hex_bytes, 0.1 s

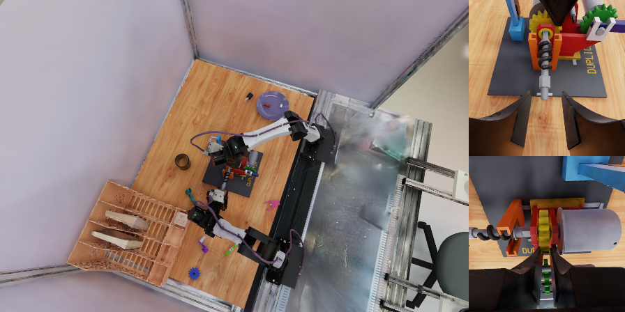R -1 1245 354, -19 98 9, 32 -3 95, 12. L -57 1269 231, 30 26 92, 95 -4 -31, 40. Camera 1349, 0 95 30, 100 0 0

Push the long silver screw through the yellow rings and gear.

800800800800800800FFF80080080080080080086E
